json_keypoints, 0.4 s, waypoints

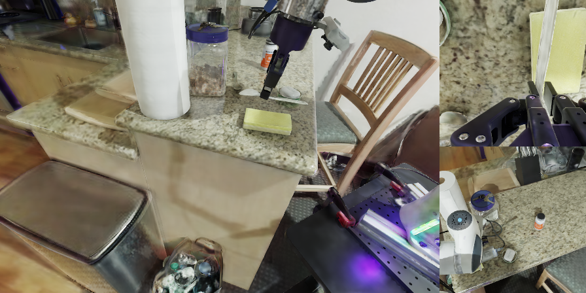R 393 279 73, 12 13 -98, -71 71 1, 13. Camera 25 613 313, 65 -38 -66, -46 -88 5
{"arm": {"points": [378.5, 264.0, 191.1, 404.0, 267.8, 72.8, 381.1, 290.8, 73.1]}}

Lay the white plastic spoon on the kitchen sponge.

{"arm": {"points": [340.6, 279.8, 178.4, 363.6, 292.7, 60.9, 348.1, 305.3, 61.0]}}
